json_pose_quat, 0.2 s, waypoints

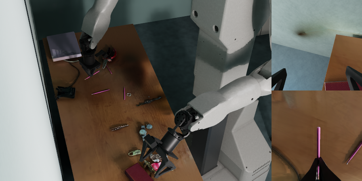R 409 -489 60, -1 -1 -100, -12 99 -1, 3. L 591 269 282, 77 5 -63, -3 -99 -12, 89. Base. Camera 1136 972 1544, -40 -58 -70, -82 57 0
{"right": {"position": [0.409, -0.489, 0.060], "rotation": [0.003, 0.061, -0.998, 0.003], "gripper": 0.003}, "left": {"position": [0.591, 0.269, 0.282], "rotation": [0.046, -0.903, 0.040, -0.425], "gripper": 0.089}, "base": [0.000, 0.000, 0.000]}

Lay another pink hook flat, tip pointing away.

{"right": {"position": [0.418, -0.479, 0.066], "rotation": [-0.004, 0.012, -1.000, 0.014], "gripper": 0.000}, "left": {"position": [0.591, 0.269, 0.281], "rotation": [0.046, -0.903, 0.039, -0.426]}}
